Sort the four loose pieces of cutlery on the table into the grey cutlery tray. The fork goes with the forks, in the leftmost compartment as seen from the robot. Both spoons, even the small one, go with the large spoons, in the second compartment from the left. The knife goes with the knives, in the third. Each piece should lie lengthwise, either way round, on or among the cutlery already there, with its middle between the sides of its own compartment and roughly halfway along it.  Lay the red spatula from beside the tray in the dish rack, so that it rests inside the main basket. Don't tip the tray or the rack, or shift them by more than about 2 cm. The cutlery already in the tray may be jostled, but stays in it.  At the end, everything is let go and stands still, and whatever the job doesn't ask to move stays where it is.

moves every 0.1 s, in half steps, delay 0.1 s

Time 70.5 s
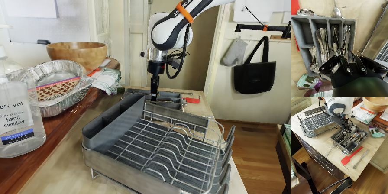C525 R514589438499599490486490402028e597461385

R597488487504488502500
R600486488505488504500
R610486489506486503500
R592484490505488504500
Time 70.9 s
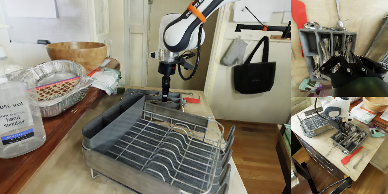C525 R526590438500600492489492401028e603456384

R593482489505488504500
R598482489505488504500
R609484492506486503500
R589484489505488501500
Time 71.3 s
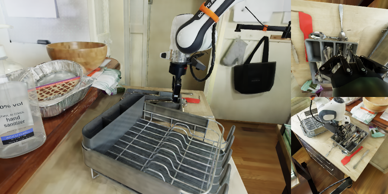C525 R536590439501600494492495400028e608452382

R589494489506488503500
R591502488506488503500
R596510490506488503500
R583508491504490502500
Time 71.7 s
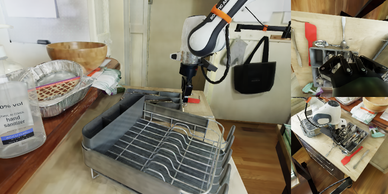C525 R549591440501600498496498400028e613449380

R564514490502492503500
R545520490500492504500
R534524491500492504500
R530524492500494504500
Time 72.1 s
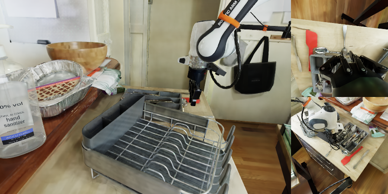C525 R558595440502600499498499400028e615448380

R524526493500496504500
R520524495
R516522495
R516520495
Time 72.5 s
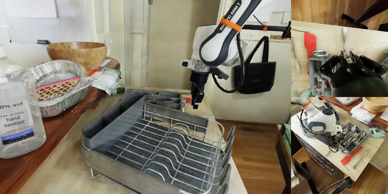C525 R560598439501600500498500400028e614448381

R514518496
R516518495
R513514495
R510508494
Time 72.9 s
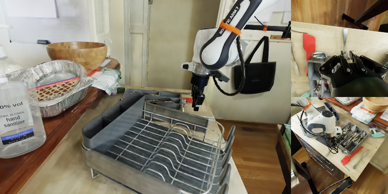C525 R561601439502600500499500400028e613449383

R507504496
R506500494498496504500
R506500494
R506500494
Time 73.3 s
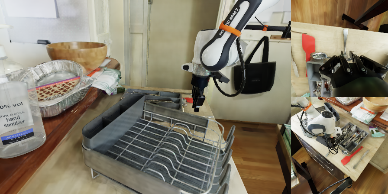C525 R562602439502600500499500400028e613450383

R506500494
R503498494
R500498493
R499496494
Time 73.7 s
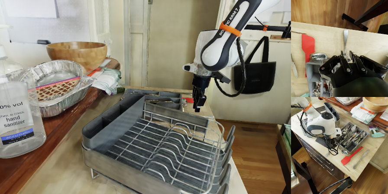C525 R563602439501600499500499400028e613450384

R498494497
R499494498
R500494500
R500494500
R502496499
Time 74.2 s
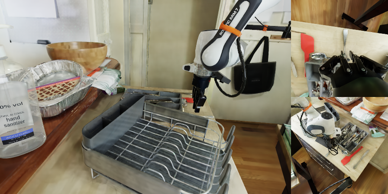C525 R563602439500600499500499400028e613450384

hold
hold
hold
hold
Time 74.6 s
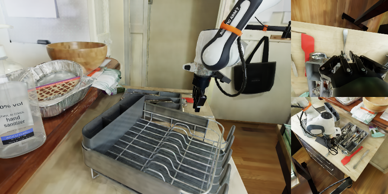C525 R563602439500600499500499400028e614450383

hold
R499518503
R499534505500502500500
R499546505
R497554506
R495554508
R492548507
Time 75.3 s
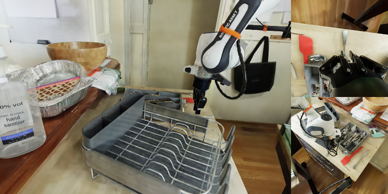C525 R564605438500600499499499400028e612451385

R491540508
R488534512
R487528513
R487524513
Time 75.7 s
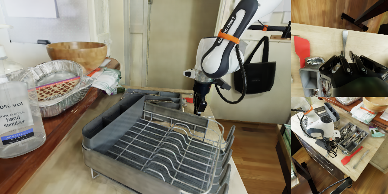C525 R564609438500600499499499400028e611453387

R487522513
R487520513
R487518513
R487518513
R487518513
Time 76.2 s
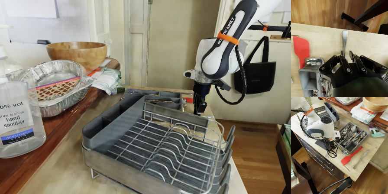C525 R564610438500600499499499400028e610453387

R488516512
R493512509500500500472
R496506505500500500472
R498502501500500500475
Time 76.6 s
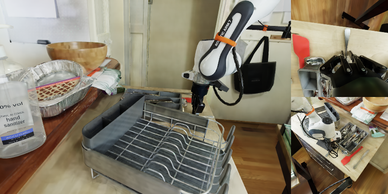C525 R563611440500600500499500400020e609455388

R501502495499500498484
R503498494499500498487
R506492494499500498487
R514488492499500498487
R520484491
R529476490
R535468489
R535432489
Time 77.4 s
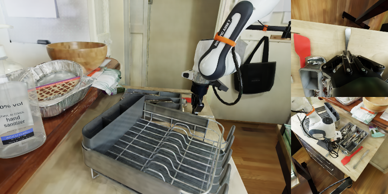C525 R563611440499600500499500400012e609454388

R531398489
R525360488
R524336486
R528366484
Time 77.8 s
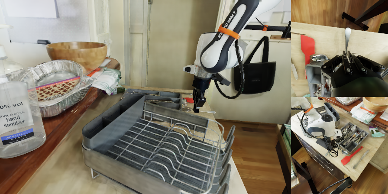C525 R563602441499600499499499400012e614450385

R528406484
R528444481
R531472482
R529482483
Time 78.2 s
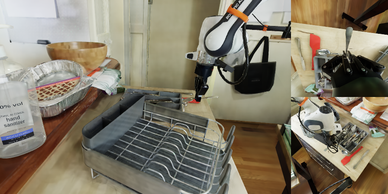C525 R563590441498600499499499400012e621444378

R527482487
R519480489
R511480491
R503484494
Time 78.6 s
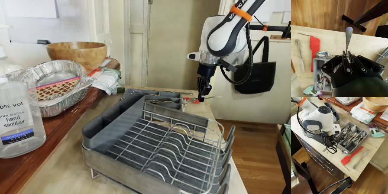C525 R567589439500600499500499400012e622443377

R500492496
hold
R499506503
R499506503
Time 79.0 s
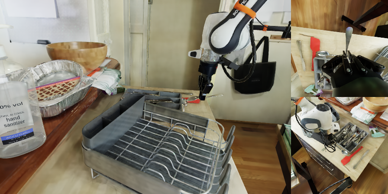C525 R567587438500600499499499400012e624442375

R499506505
R498506504
R498506504
R496506505
R496506505
R496506505
R496504505
R494502506
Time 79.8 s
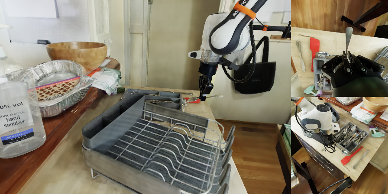C525 R567588438500600499499499400012e624442375

R494500506
R494500506
R498500504
hold
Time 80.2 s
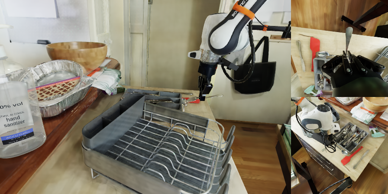C525 R567588439500600499499499400012e623443375

hold
hold
R470494504502504503490
R441490509501506506490
R414486511500508507490
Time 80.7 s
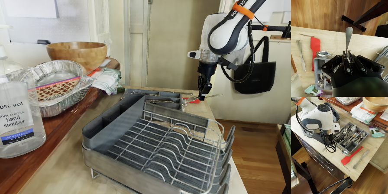C525 R566587439500600500499500400012e623443376

R421490507500508507490
R417494505497510506490
R414494504497510506490
R405492505495512508490
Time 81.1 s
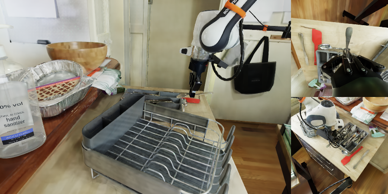C525 R554585442496600502496502400012e619444377

R422494502494510506490
R419498501493510504490
R416500503493510504490
R405502505493510504490
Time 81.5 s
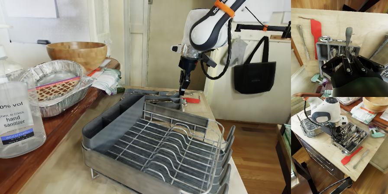C525 R544584444493600503493503400012e616447379

R419504501493508504490
R418510502493508504490
R413514502492508502490
R405518505492508502490
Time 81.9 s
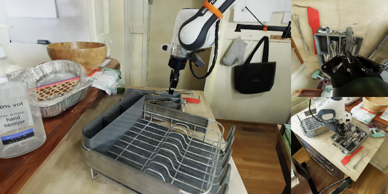C525 R532584446491600504490503401012e610450381

R422516502494506501490
R418522502494506501490
R416526503493506504490
R412528505493508504490
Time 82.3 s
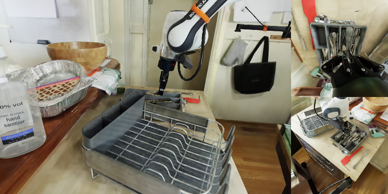C525 R519586448489599504487503401012e603456384

R427524501492506502490
R446534499493506500490
R465540495493504500490
R477544493493504500490
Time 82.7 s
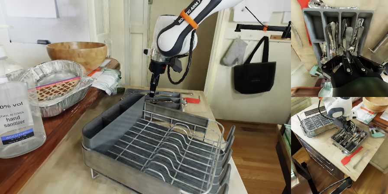C525 R510591449488599504485502401012e597462387

R483540494493504500490
R484534493494504501490
R484522493
R484518493
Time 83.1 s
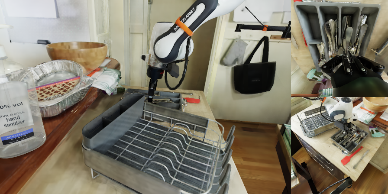C525 R509597449489599503485501401012e594467389

R486516492
R486516492
R488514491
R489512493
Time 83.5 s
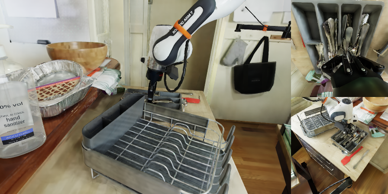C525 R508599449490599503485501401012e593468390

R489512493
R490512492
R490510492
R490510492
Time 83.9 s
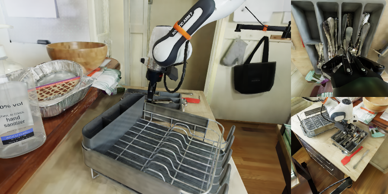C525 R508600449489599503485501401012e593469390

R490510492
R490510492
R490510492
R493510492
R494506494
R497504495
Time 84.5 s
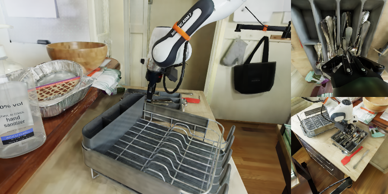C525 R507601449488599502483500401012e592469390

hold
hold
hold
R503496501
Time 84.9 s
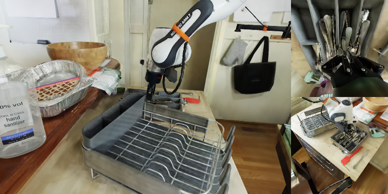C525 R506602448488599501483499401012e592470390

R503496501
R503496501
R503496501
R503496501
R503496501
R503496501
R503498501500498500514
R503498501500498500511
R502496499500500500511
R502494499
